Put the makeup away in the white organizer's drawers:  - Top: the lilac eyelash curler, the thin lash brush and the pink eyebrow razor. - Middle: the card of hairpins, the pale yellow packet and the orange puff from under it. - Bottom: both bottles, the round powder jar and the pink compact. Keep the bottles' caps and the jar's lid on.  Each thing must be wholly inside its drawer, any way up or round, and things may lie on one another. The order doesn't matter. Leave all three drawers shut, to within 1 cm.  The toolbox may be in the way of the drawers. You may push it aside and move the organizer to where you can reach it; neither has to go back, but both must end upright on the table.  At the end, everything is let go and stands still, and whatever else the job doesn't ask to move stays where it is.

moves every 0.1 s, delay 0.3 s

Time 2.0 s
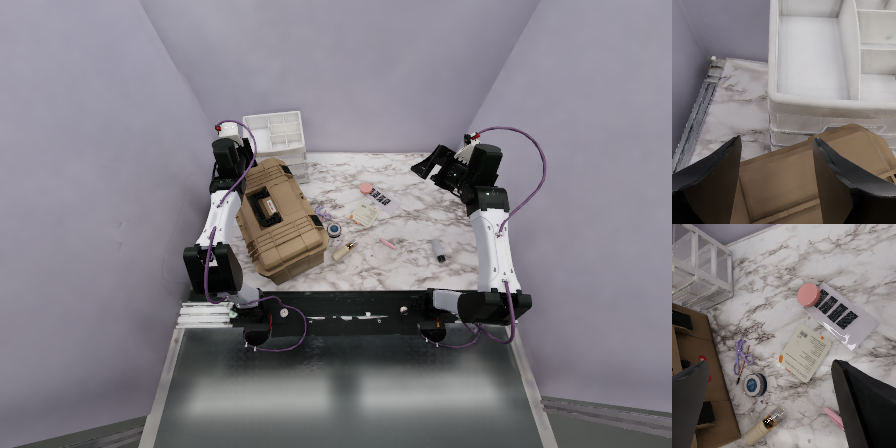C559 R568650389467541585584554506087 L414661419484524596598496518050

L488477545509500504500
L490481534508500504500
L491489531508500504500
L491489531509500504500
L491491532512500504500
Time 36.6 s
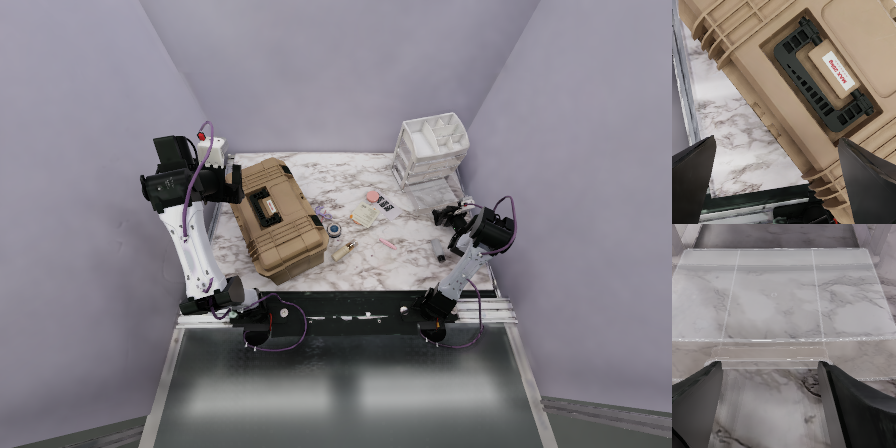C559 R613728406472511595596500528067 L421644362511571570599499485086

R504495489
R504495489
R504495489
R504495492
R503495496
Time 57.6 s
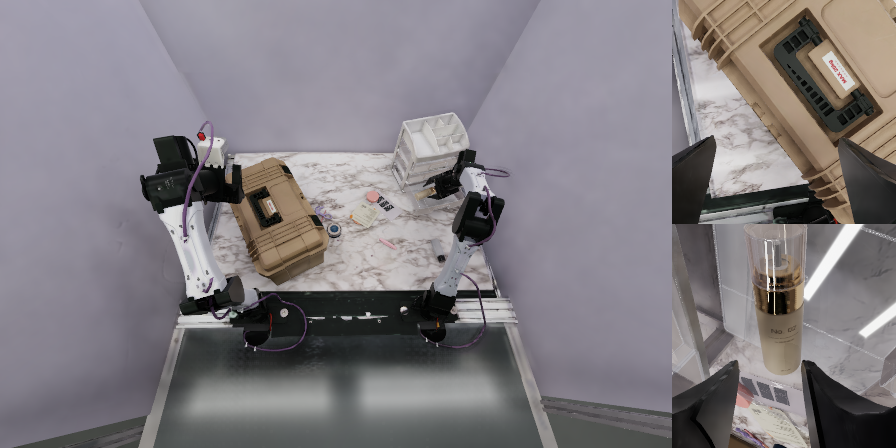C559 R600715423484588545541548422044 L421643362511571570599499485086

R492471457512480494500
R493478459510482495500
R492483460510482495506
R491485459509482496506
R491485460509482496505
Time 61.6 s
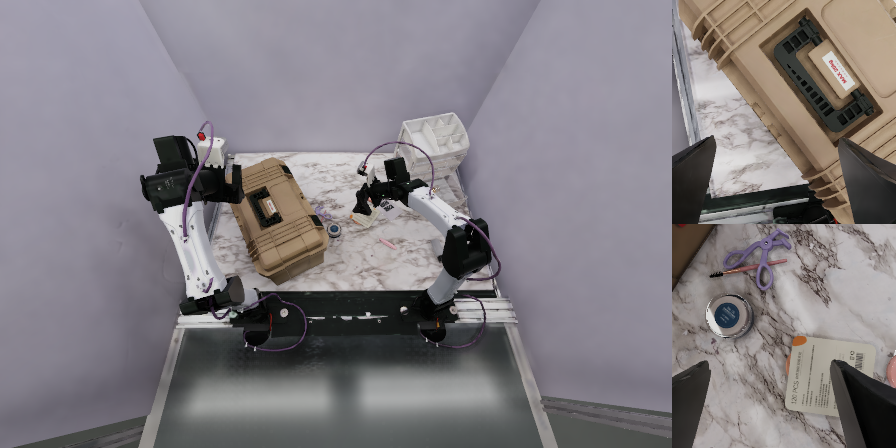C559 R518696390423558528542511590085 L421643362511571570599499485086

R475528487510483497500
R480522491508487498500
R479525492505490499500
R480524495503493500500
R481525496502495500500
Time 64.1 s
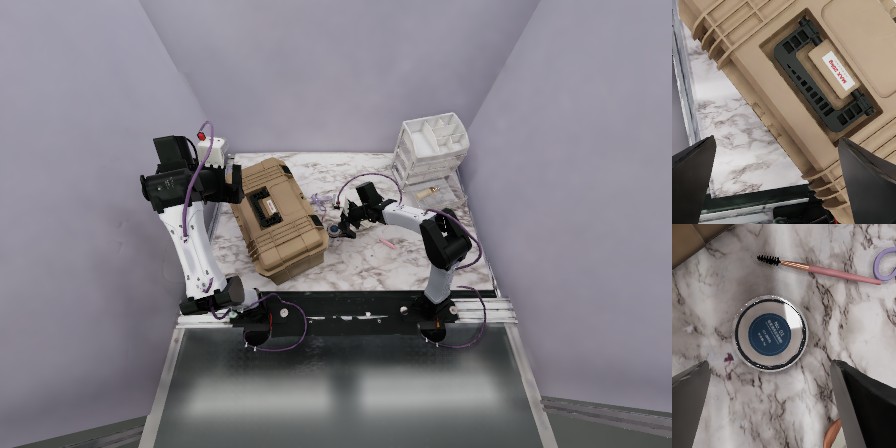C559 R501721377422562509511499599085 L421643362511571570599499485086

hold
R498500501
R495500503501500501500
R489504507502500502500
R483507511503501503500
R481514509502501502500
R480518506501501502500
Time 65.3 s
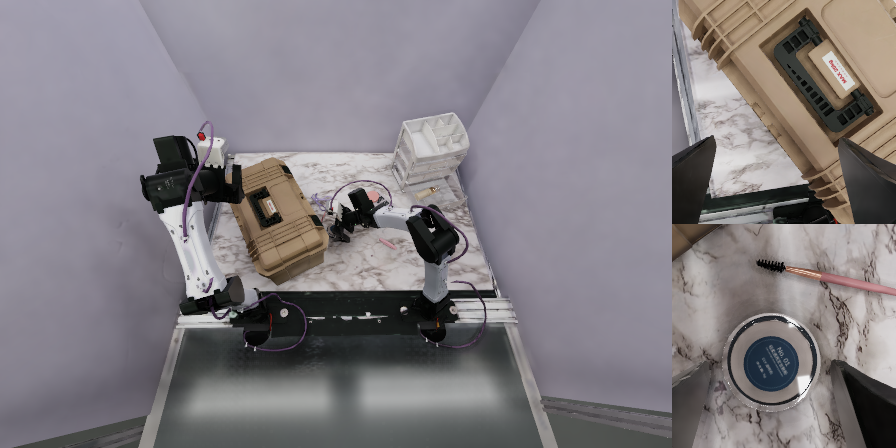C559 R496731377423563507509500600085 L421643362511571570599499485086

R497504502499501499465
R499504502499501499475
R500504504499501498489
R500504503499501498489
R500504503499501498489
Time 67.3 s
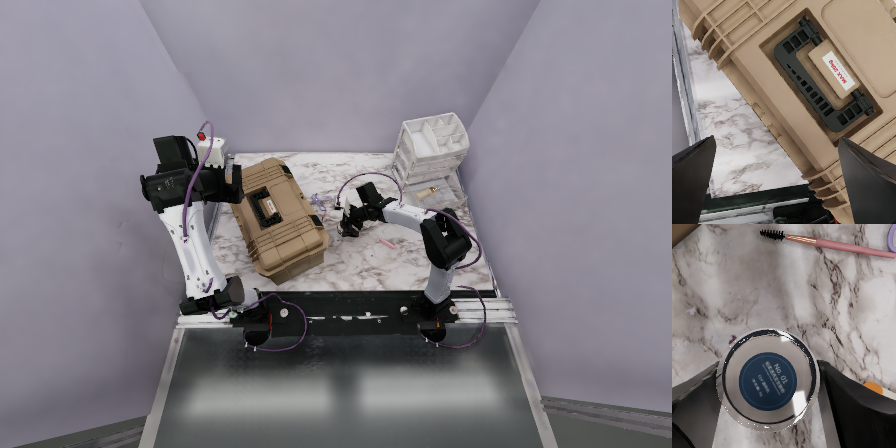C559 R505723376426567507512503599062 L421643362511571570599499485086

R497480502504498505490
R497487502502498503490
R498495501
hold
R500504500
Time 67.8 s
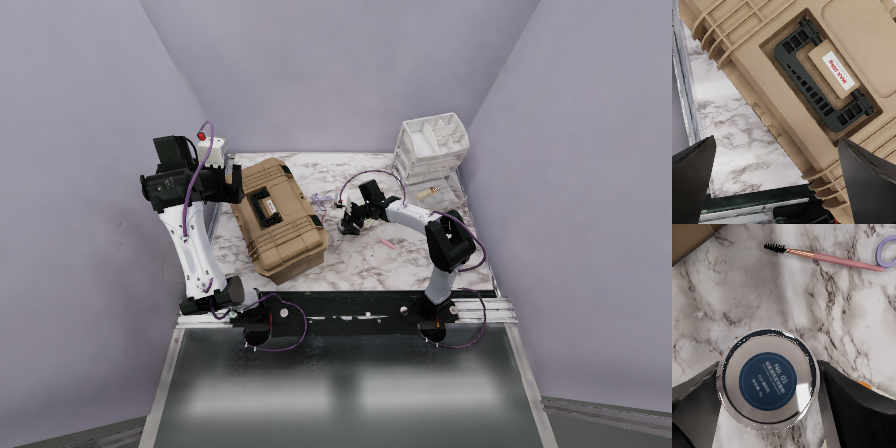C559 R504716376423563507510500600062 L421643362511571570599499485086

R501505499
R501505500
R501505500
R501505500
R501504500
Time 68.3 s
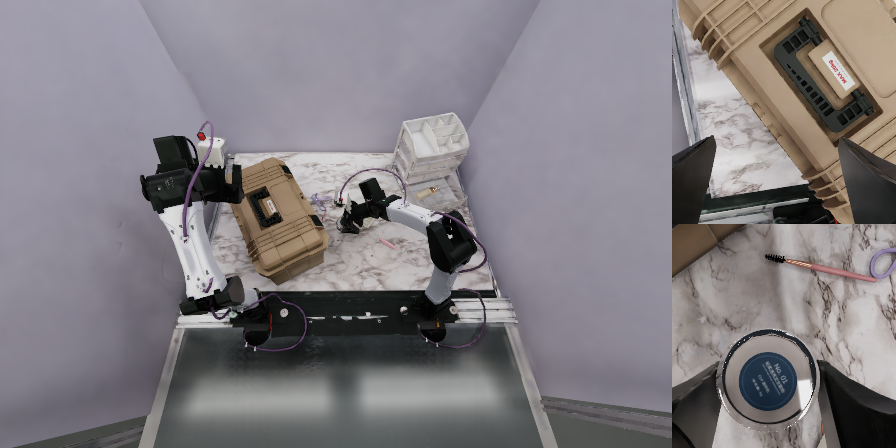C559 R504715376422562507509500600062 L421643362511571570599499485086

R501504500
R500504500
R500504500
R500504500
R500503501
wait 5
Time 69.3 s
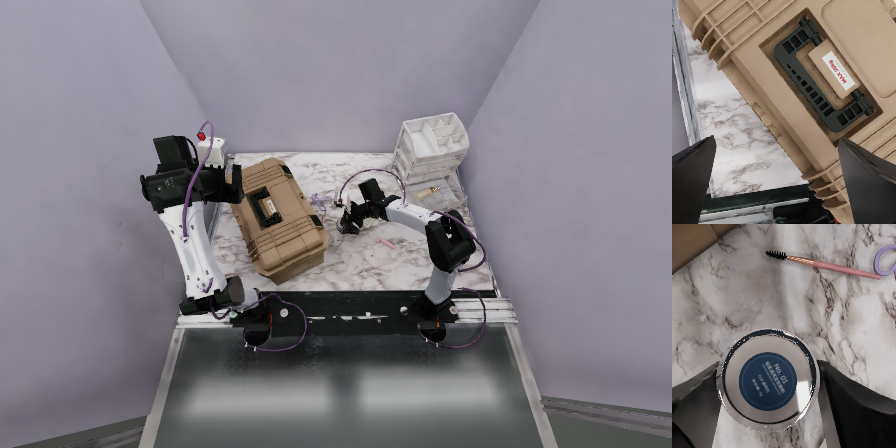C559 R504716376423563506509501600062 L421643362511571570599499485086

R515498506501506499490
R529497512501511498490
R528497511501511497490
R536496509500513497490
R538494505499513496490
R534496500498511497490
R540495504498513497490
R541496504498514497490
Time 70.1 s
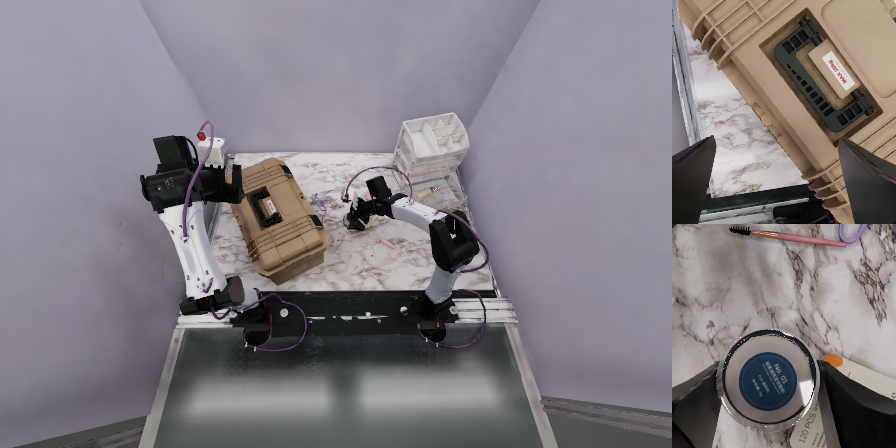C559 R513716382425565516520499598062 L421643362511571570599499485086

R546496504498516497490
R538496502498513497490
R538495502499513498490
R538495503499513498490
R544495505499515497490
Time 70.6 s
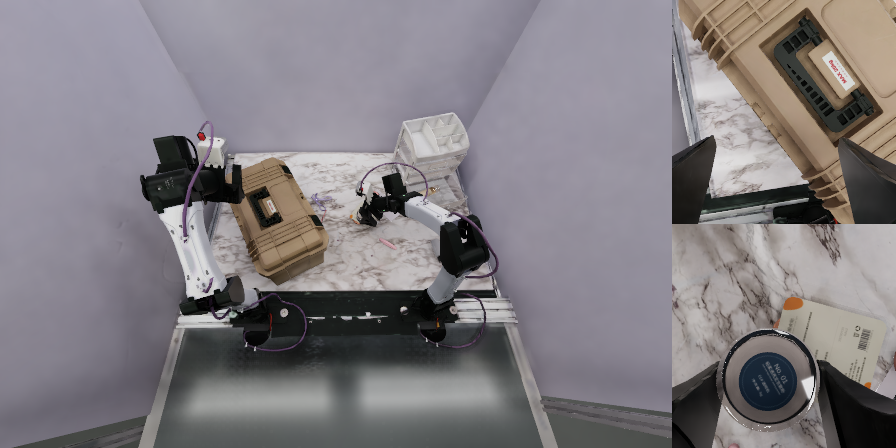C559 R528714388431567528536498593062 L421643362511571570599499485086

R537496502499513498490
R537496502499514498490
R537496503498514498490
R543496505498516498490
R536496503498514498490
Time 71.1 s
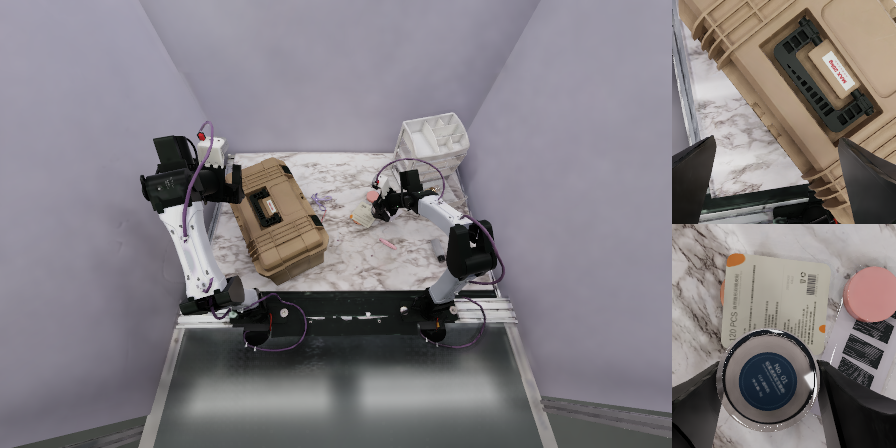C559 R541711393438568539549496587062 L421643362511571570599499485086

R536493505500514498490
R536489507501514498490
R542487510502516498490
R536487510502514498490
R536484512503514498490
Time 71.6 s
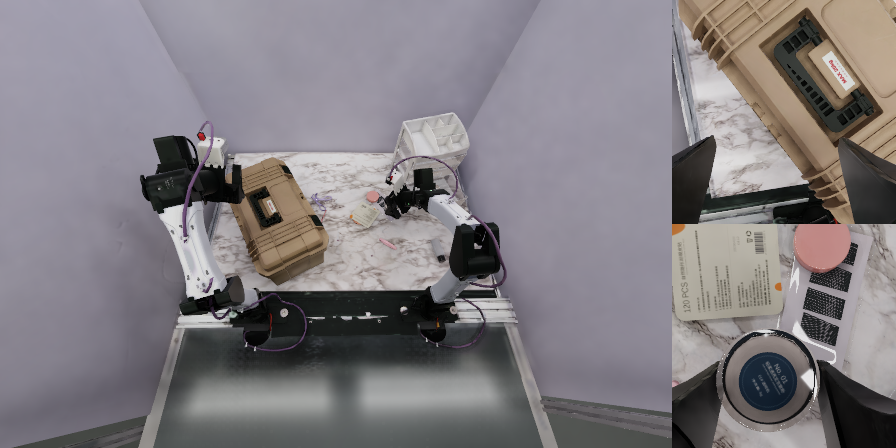C559 R554712396446571546562496579062 L421643362511571570599499485086

R536482513503514498490
R542483515503516498490
R537486513502514498490
R537489512502515498490
R537493512501515498490
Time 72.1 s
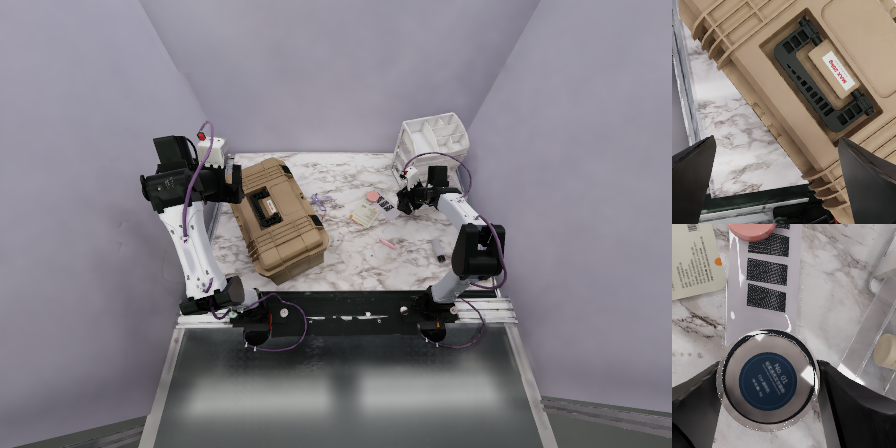C559 R569709401456571555574494567062 L421643362511571570599499485086

R542495514500517498490
R537496513500515498490
R538496514500515498490
R539497513500515498490
R544496515501517498490
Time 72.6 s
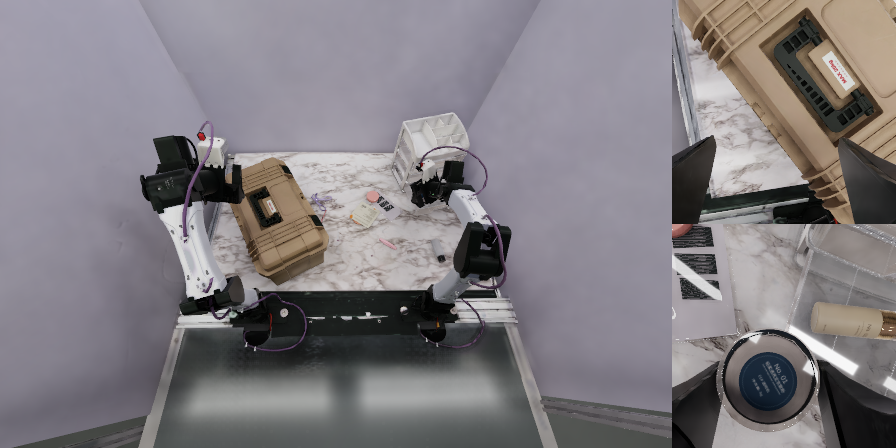C559 R584705406469571563584490553062 L421643362511571570599499485086

R539497512501515498490
R539498512501516498490
R540496514501516498490
R545496517501518498490
R539496514501516498490
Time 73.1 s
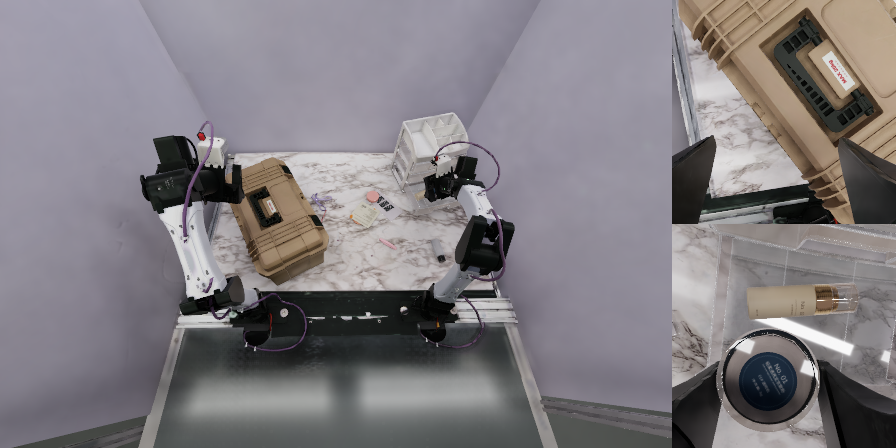C559 R599705411482572568592487537062 L421643362511571570599499485086

R538496515503515498490
R537496517505513497490
R542493523507514497490
R535492520507511497490
R531497523509509497490
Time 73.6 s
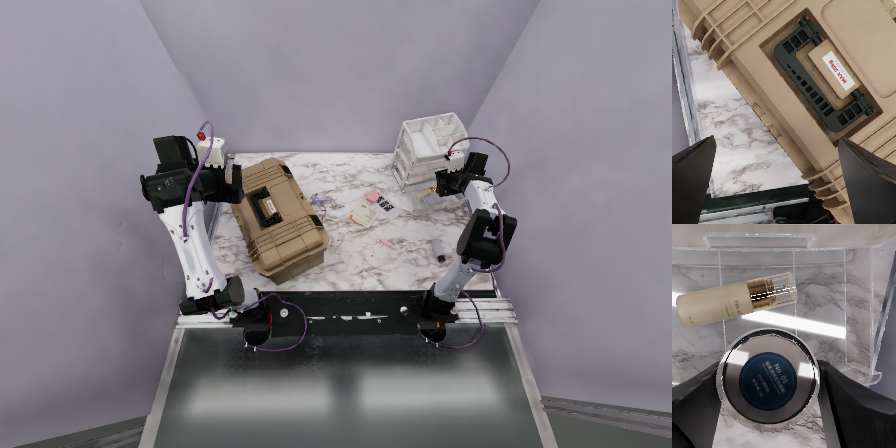C559 R613705416495572569596485522062 L421643362511571570599499485086

R527502525510508496490
R520516525509506497490
R515527522507505497490
R509522516506504498490
R504523508504503499490
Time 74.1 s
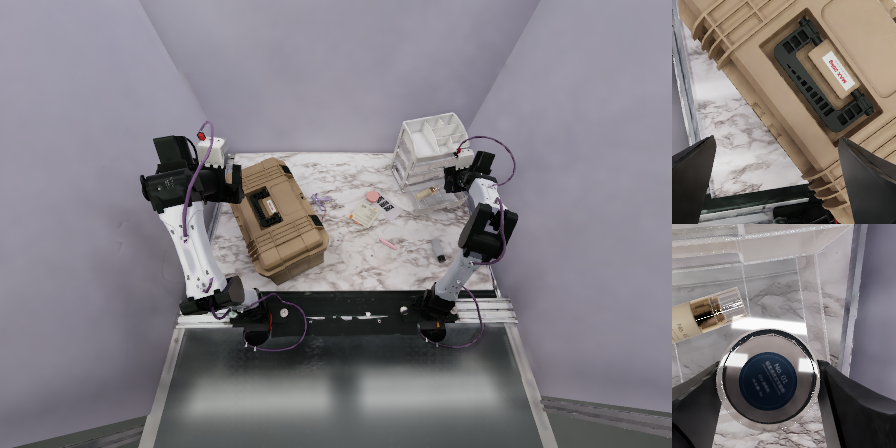C559 R623709423503569573598482513062 L421643362511571570599499485086

R501523502502503500490
R499524500501503500490
R499525499499503500490
R498522499
R498516500
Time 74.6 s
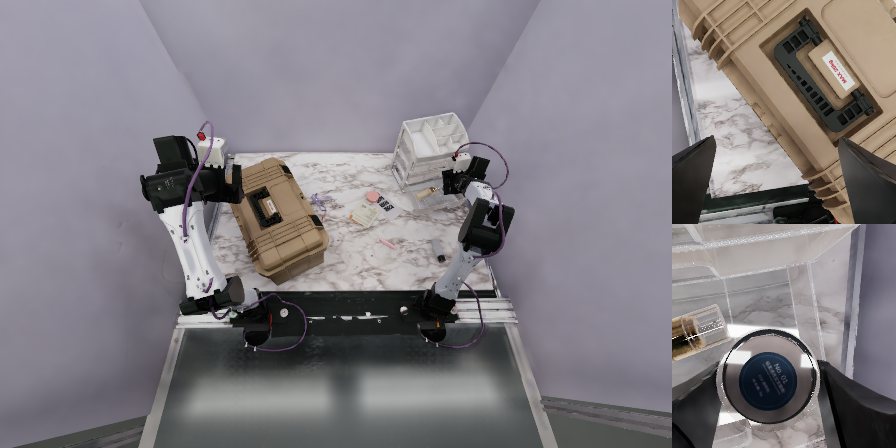C559 R624717426504567574598481511062 L421643362511571570599499485086

R496514499500502501490
R496513498
R495514498499501501490
R494516497
R493516497498501501490
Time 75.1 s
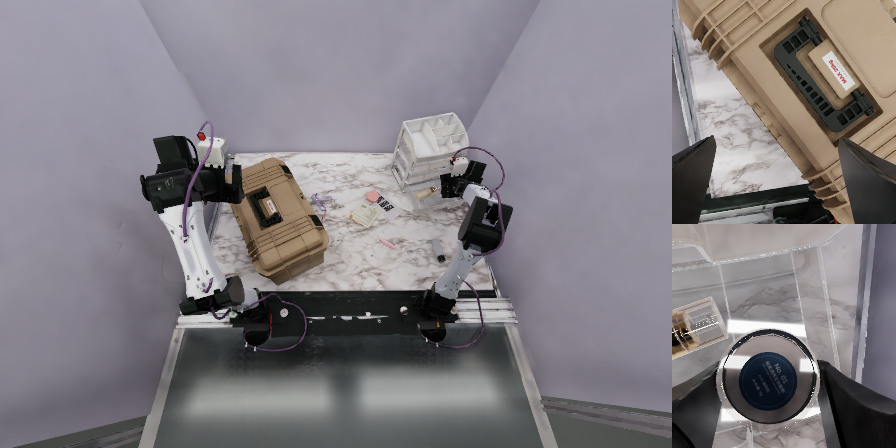C559 R625722425505568573598482511062 L421643362511571570599499485086

R494514497
R495511498
R495509498
R495508498
R495508498
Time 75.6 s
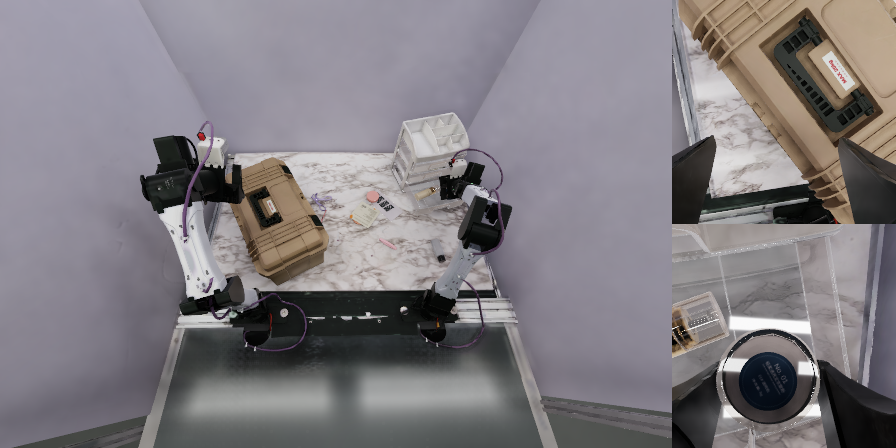C559 R624724425504570572598483511062 L421643362511571570599499485086

R495508498
R496507498
R498503500
hold
R502498501
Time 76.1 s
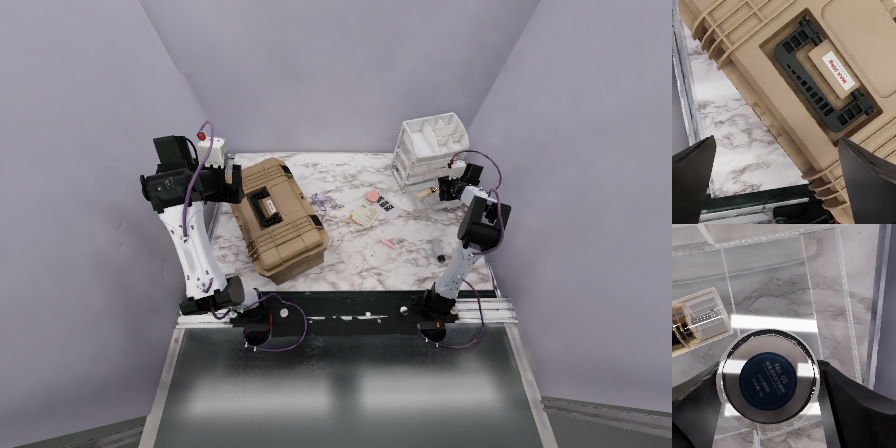C559 R623727424504571571598484511062 L421643362511571570599499485086

hold
hold
hold
hold
R500500499500500500514
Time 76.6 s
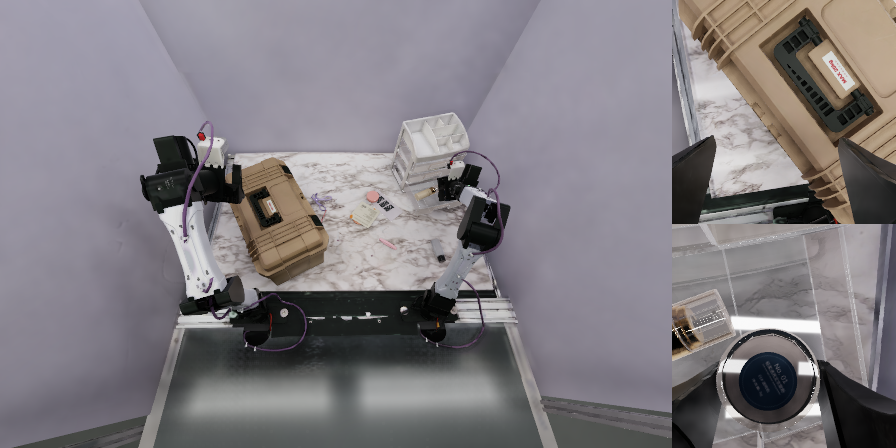C559 R623726424505570572598483509062 L421643362511571570599499485086

R500500499500500500511
R500500500500500500509
hold
hold
hold
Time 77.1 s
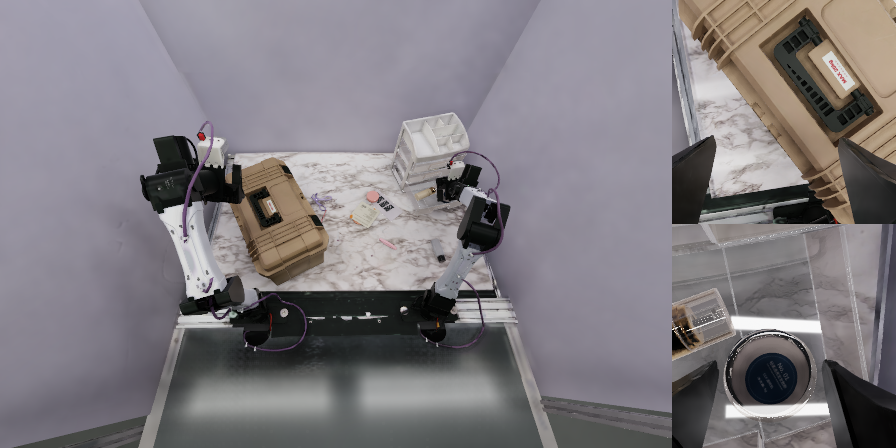C559 R623727424505570572598483509073 L421643362511571570599499485086

R499495496498500501500
R498491493496499501500
R495487487493499503500
R493481483492499503500
R495461484494499502500
R497445484496499502500
R500431488502499499500
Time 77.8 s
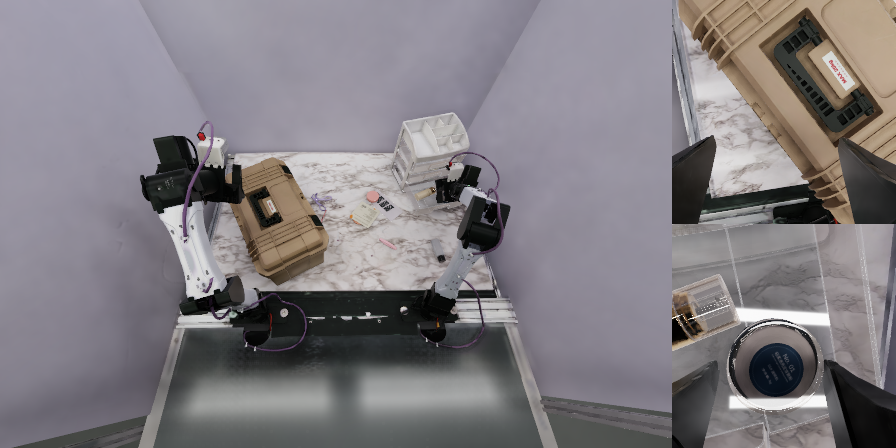C559 R622728422504574567598486510073 L421644362511571570599499485086

R504422492507499496500
R499442479504499496500
R495464466500499497500
R491484455496499499500
R492498459493499500500
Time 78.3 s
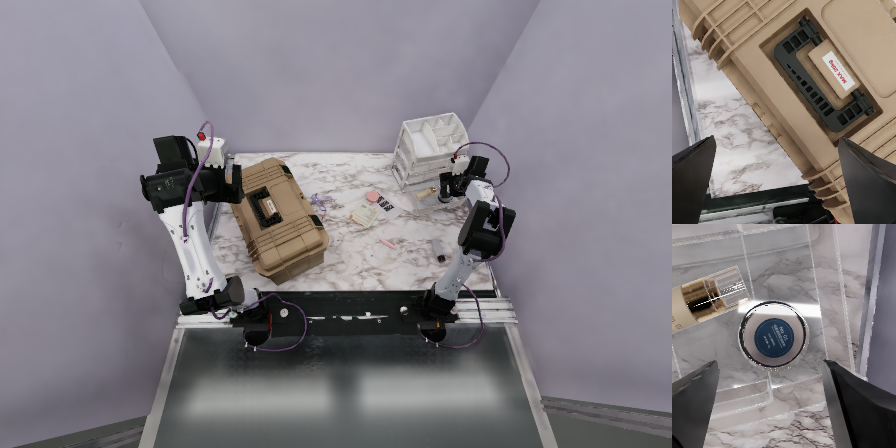C559 R621710418504573568598485510073 L421644362511571570599499485086

R493503459492499500495
R493502459493499499495
R489504450492499499500
R492499459494499499500
R493497461495499498500
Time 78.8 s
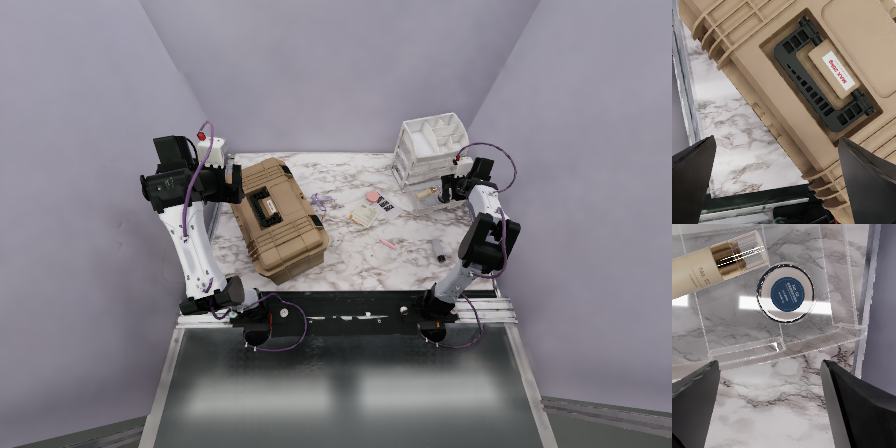C559 R617708406503576565598486511068 L421644362511571570599499485086

R492500460494499499500
R489507451492499499500
R491504459493499499500
R491503459493498499494
R490504458492498499494
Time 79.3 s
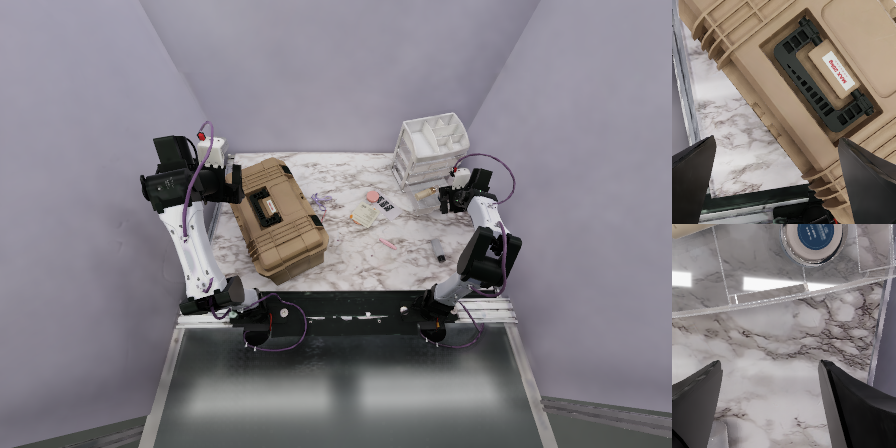C559 R613709393503579561598487512068 L421644362511571570599499485086

R487508450491498500495
R489507456491498500500
R489506456491498500500
R489507455491498500500
R487510451490498501500
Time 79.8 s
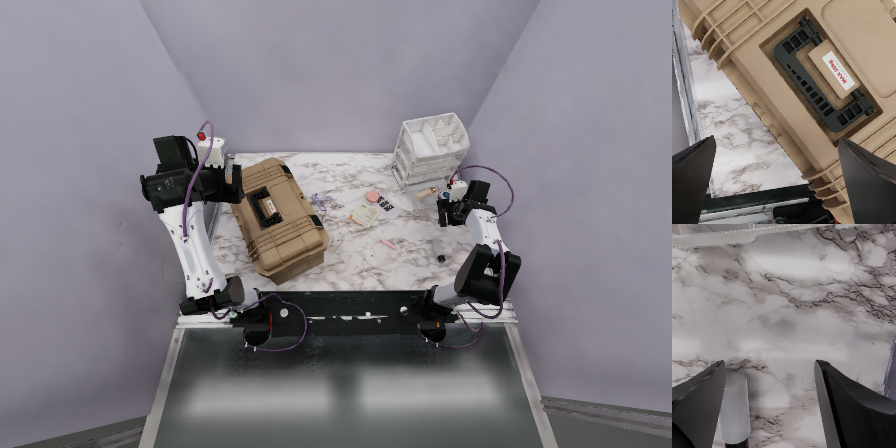C559 R608711378502583556598489513062 L421644362511571570599499485086

R489508456490498501500
R493503467497499498500
R496502474503499495500
R496508475502499496500
R498508482500499497500
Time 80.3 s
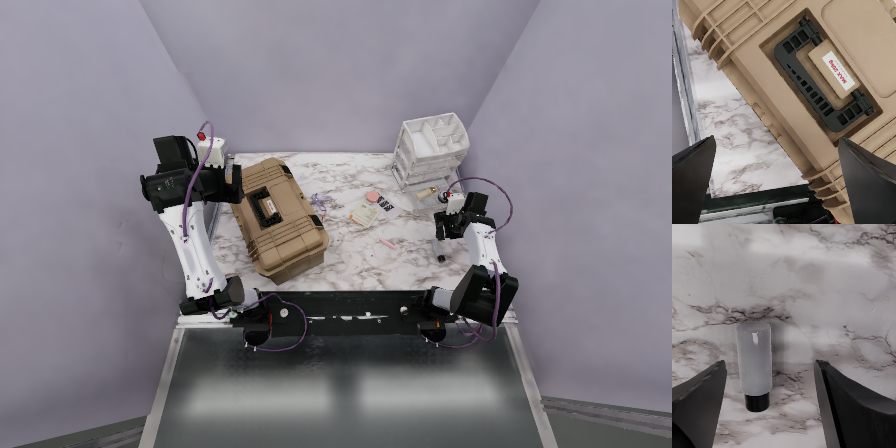C559 R604712365501586551598490515062 L421644362511571570599499485086

R500510489
R500512491496498500500
R499512490496498500500
R500509491497498500500
R499510491497498500500
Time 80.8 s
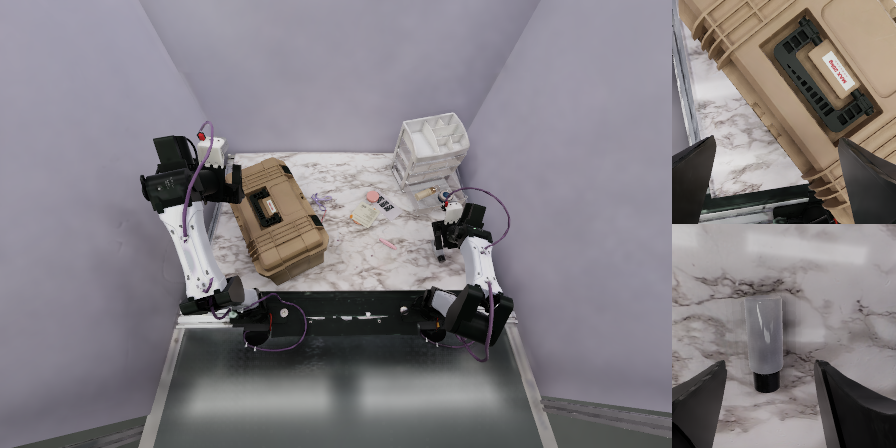C559 R602715357503586552598488514062 L421644362511571570599499485086

R499509491497498500500
R499507492497499500500
R500504494
R501503496
R501502496
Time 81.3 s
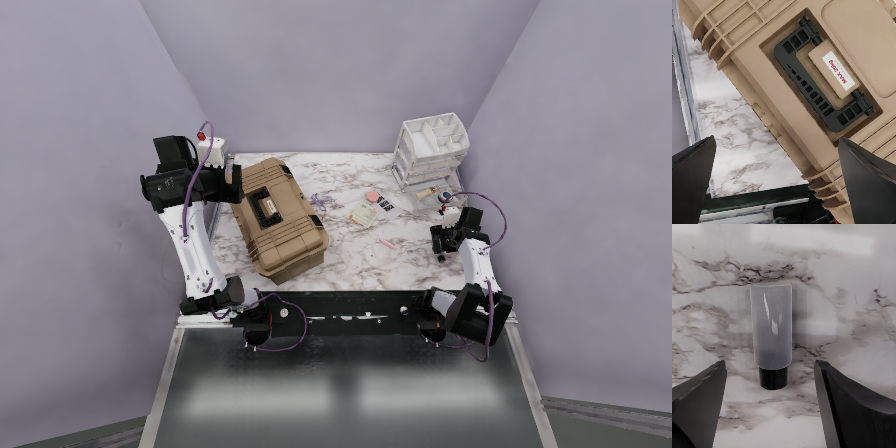C559 R601719355502587549598489515062 L421644362511571570599499485086

R501501496
R501501496
R501501496
R501501496
R501501497
R500501497
R500501497
R499501498
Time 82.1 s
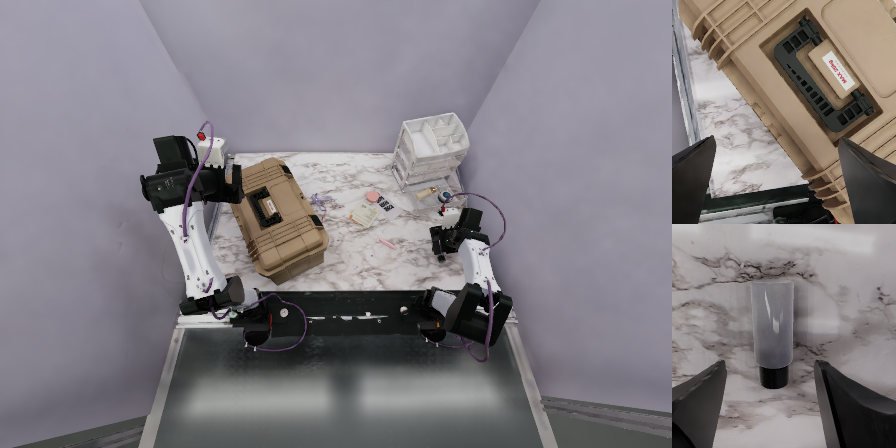C559 R601719355502587548598489515062 L421644362511571570599499485086

R499501498
R499501498
hold
hold
hold
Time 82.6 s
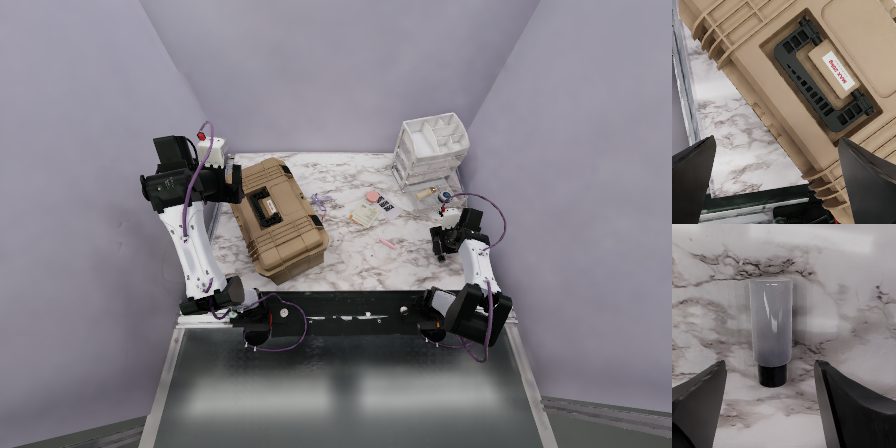C559 R601719354502588548598489516062 L421644362511571570599499485086

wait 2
R503500507503499499500
R505500514506498498500
R508508517507499497500
R510515520507500498500
R508523516504500499500
R505526514502500500500
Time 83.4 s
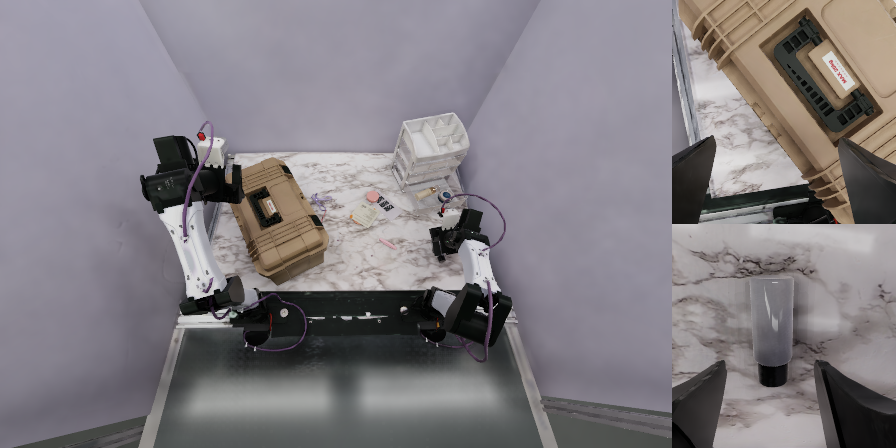C559 R602720355503587549598488516062 L421644362511571570599499485086

R503522511501499500500
R501519509501499500500
R501513507501499500500
R500510505501499500500
R500504506502499500460
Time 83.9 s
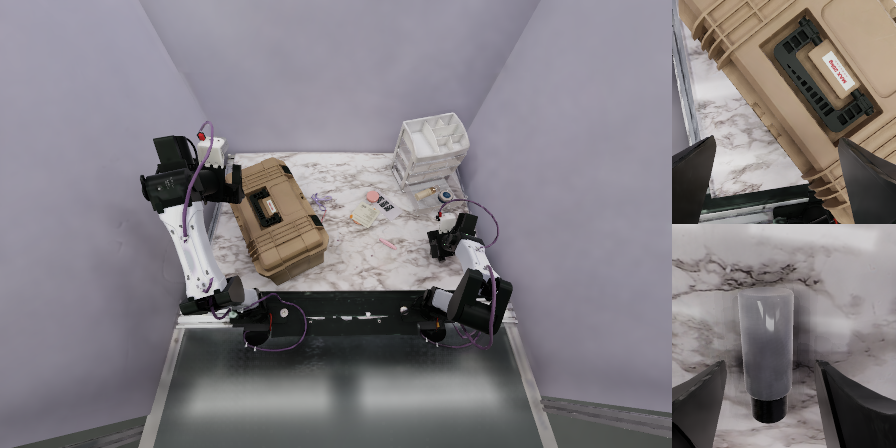C559 R603731355502589546598490516062 L421644362511571570599499485086

R500502506502499500460
R500502505501499500471
R500502506501499500489
R500501506501499500489
R500502505501499500488
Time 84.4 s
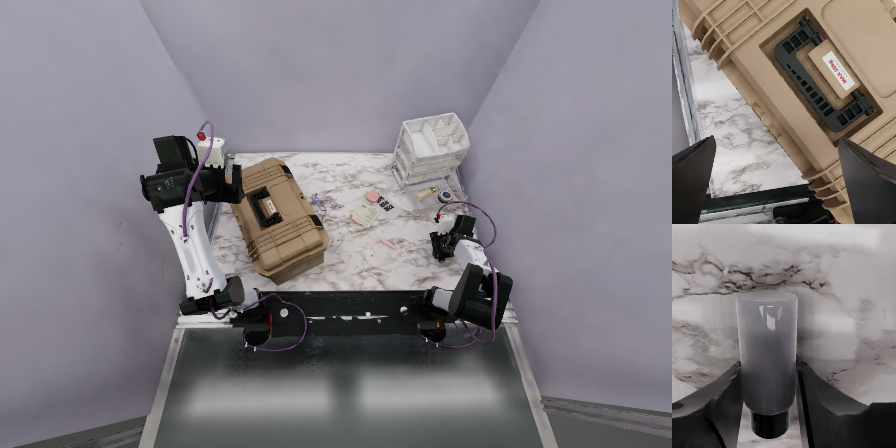C559 R603733355502589546598490516034 L421644362511571570599499485086

R496496496498499502490
R493491486494499503490
R487486472489499505490
R483480462485499507490
R485479466487499506490
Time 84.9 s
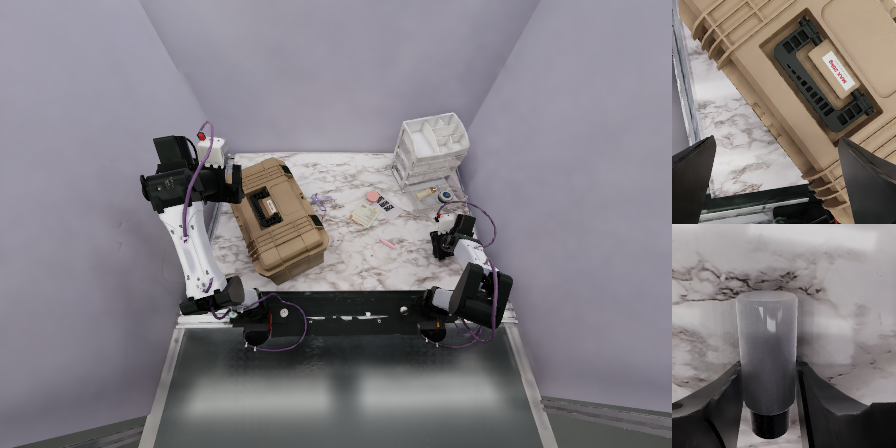C559 R603733356502588547598489516034 L421644362511571570599499485086

R496463492500499501490
R506448515511500496490
R509451522514500495490
R508460520513500496490
R503478509507500498490
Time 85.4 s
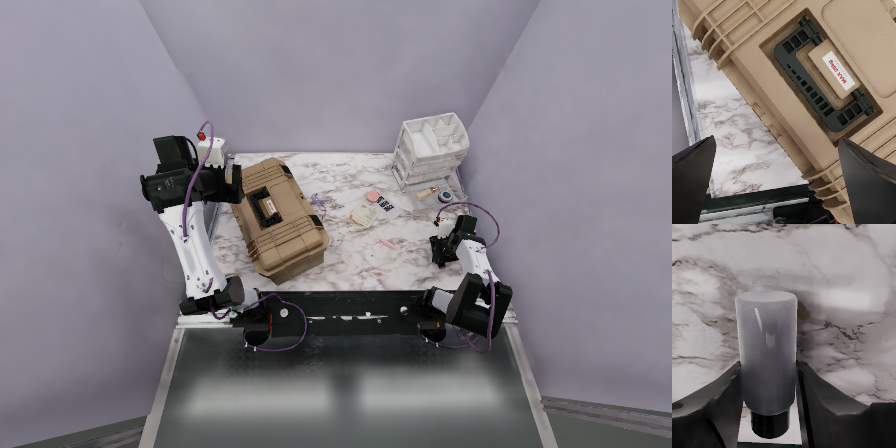C559 R600726347498593536598495517034 L421644362511571570599499485086

R501488503
R501488503
R501488503
R501488504
R501488504
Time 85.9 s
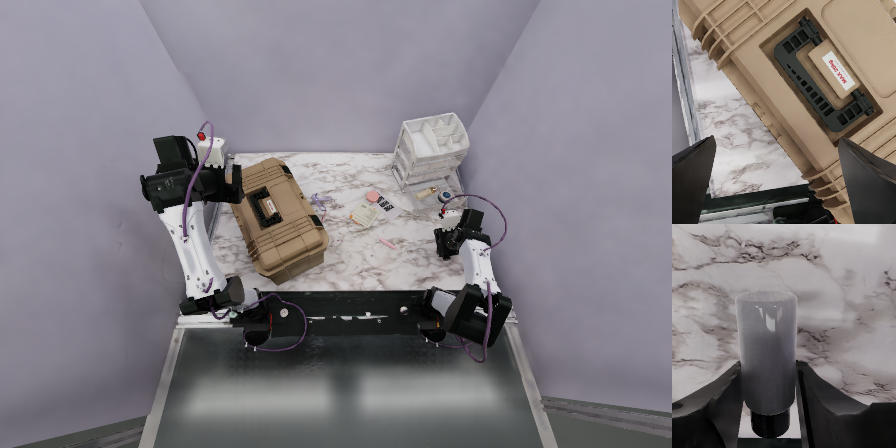C559 R601719351501590544598490517034 L421644362511571570599499485086

R501488504503500500490
R501490504
R501494503
hold
hold
hold
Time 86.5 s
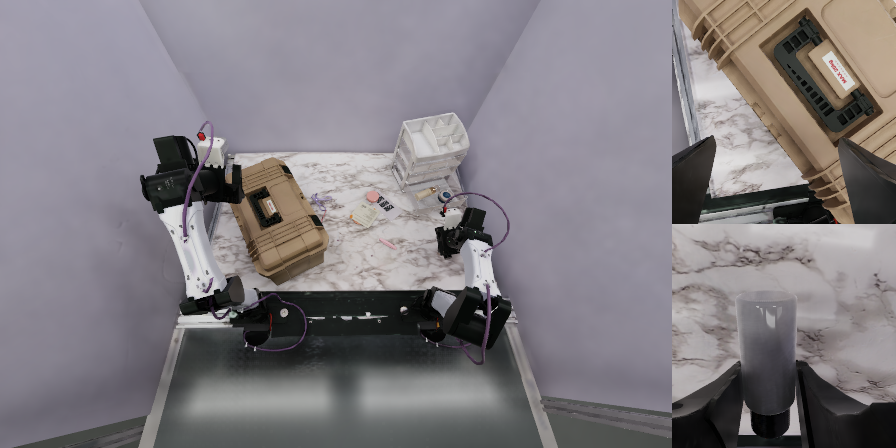C559 R602716352502588547598489516034 L421644362511571570599499485086

hold
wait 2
R500499507499508503490
R500497514499515506490
R499496520498522510490
R498496522497526511490
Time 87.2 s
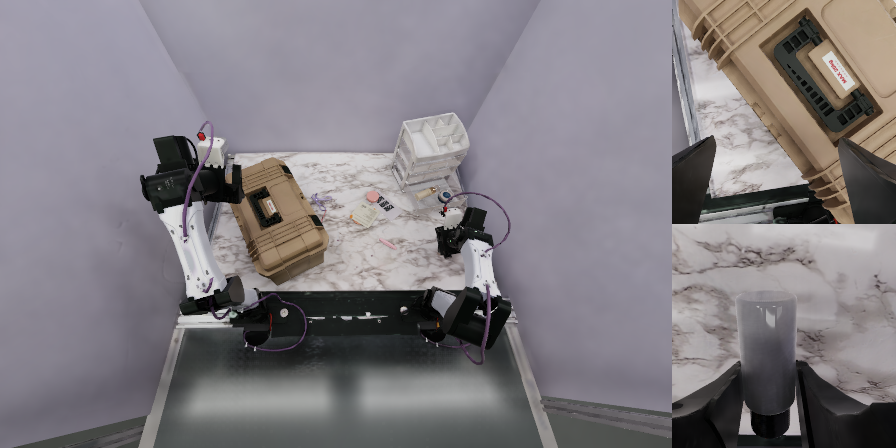C559 R602716352501588547598490516034 L421644362511571570599499485086

R496495526496528512490
R496493529495528512490
R496492531494529512490
R496492530493529512490
R495491529492529512490
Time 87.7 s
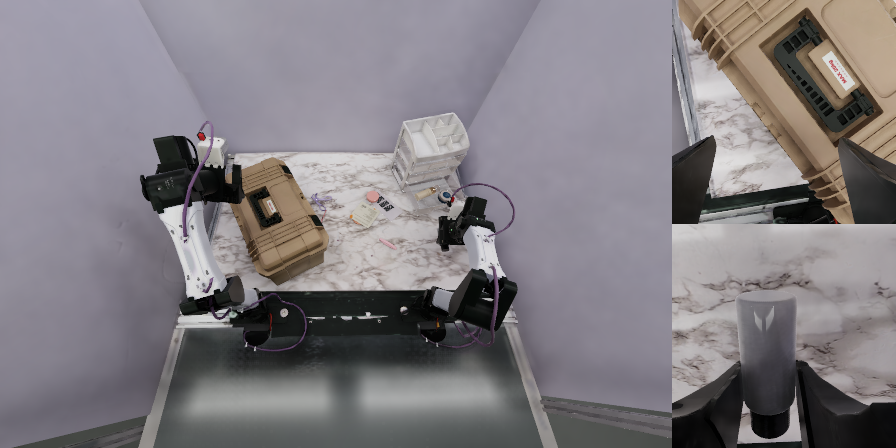C559 R601714362500590543600503492034 L421644362511571570599499485086

R495491527491529512490
R495489527491529512490
R495489527491529512490
R495488527491529512490
R494488528491529512490
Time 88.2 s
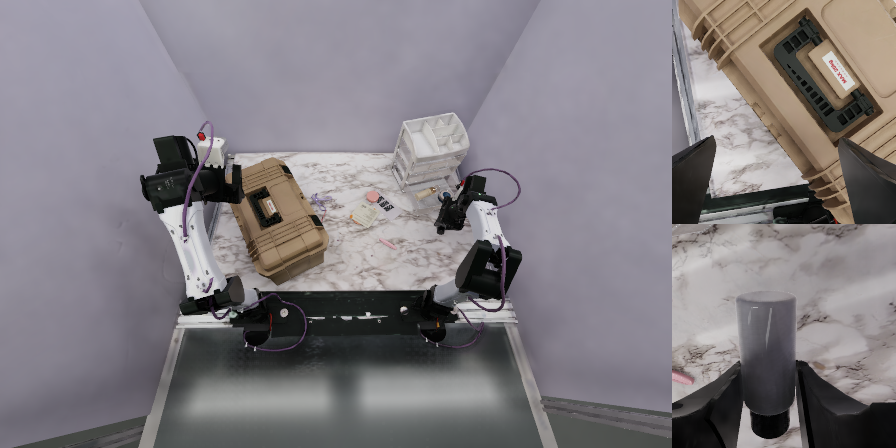C559 R601709376499593538591516463034 L421644362511571570599499485086

R494490528491529512490
R494492528491529512490
R494496528491529512490
R493498529491528513490
R492501529491528513490
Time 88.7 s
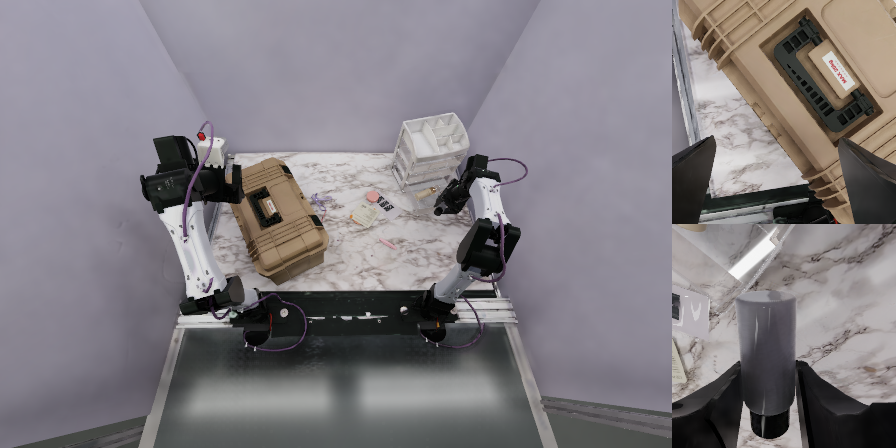C559 R601702391497594534573525437034 L421644362511571570599499485086

R491502528491528514490
R493504531495523511490
R496505534499518508490
R498505532502513505490
R499514531504509502490
